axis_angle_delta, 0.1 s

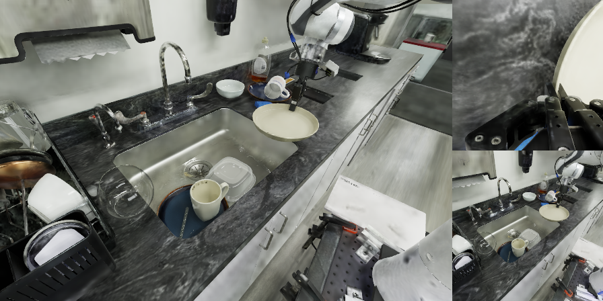R 467 -354 78, -7 41 -91, -10 90 41, 4. Camera 255 384 463, 43 -62 -65, -79 -60 5

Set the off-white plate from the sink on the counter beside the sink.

position: -6.0 -5.1 0.5; rotation: 0.07 -0.09 -0.99 17.0; gripper: 0.0
